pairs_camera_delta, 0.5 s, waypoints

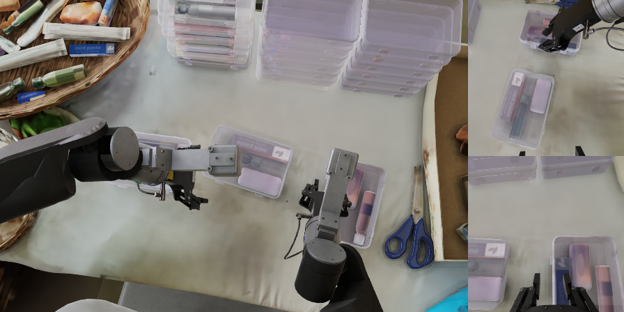R 172 61 1056, 17 -40 90, 96 27 -6, 30. L -58 39 997, 44 16 88, -2 98 -17, 70. Camera 1118, 0 -21 -98

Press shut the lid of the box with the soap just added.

R: position x=+26 y=+13 z=-48 rotation rx=+0.1 ry=-1.4 rz=-3.2 grip=+39 | L: position x=-41 y=+1 z=-10 rotation rx=-0.8 ry=+4.1 rz=-11.2 grip=+1
